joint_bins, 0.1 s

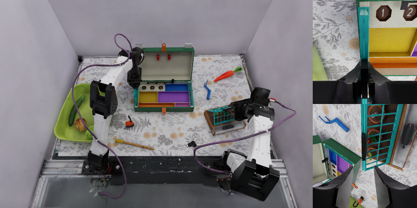R joints -20 55 47 -48 -8 61, 241 -334 165, 56 -7 -82, -81 -21 -54, 34. L joints -20 130 121 -71 -4 -18, 425 155 105, 19 1 -98, -2 -100 -1, 7. Camera -209 11 972, 51 3 -86, 1 -100 -3

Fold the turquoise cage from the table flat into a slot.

128 128 128 128 128 128 93 127 122 119 136 126 128 0
